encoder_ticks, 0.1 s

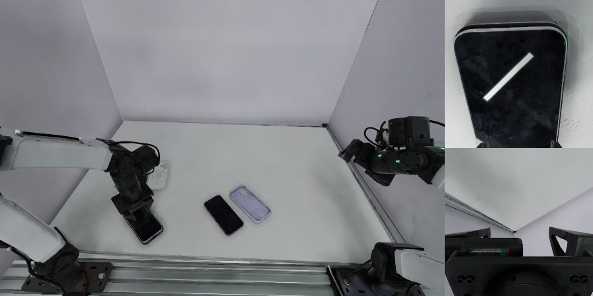R joints -1 50 43 -38 -3 32, 272 -399 202, 70 4 -71, 36 84 40, 99. L joints -36 85 45 -51 2 -78, 178 268 54, -2 -2 -100, 68 -73 0, 41. Camera -198 11 652, 76 0 -65, 1 -100 2
2036,2618,2536,1618,2017,2407,99,1643,3010,2560,1472,2071,1156,41

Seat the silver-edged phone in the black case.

2036,2618,2536,1618,2017,2407,99,1628,3033,2514,1541,2051,1123,40
